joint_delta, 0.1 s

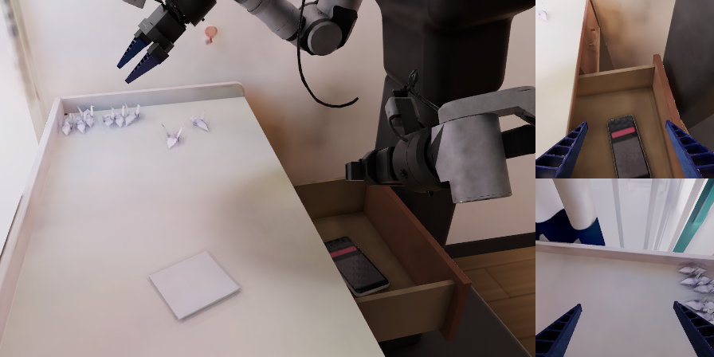R joints -27 -10 -7 -114 -15 80 -92, 533 -204 189, 79 15 -60, 17 -99 -3, 103. L joints 26 58 -12 -126 -83 -54 7, 122 129 74, 0 -82 -58, -99 7 -11, 92. Camera 478 771 516, -21 -82 -53, -97 24 0

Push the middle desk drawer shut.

L539488500512546516597501
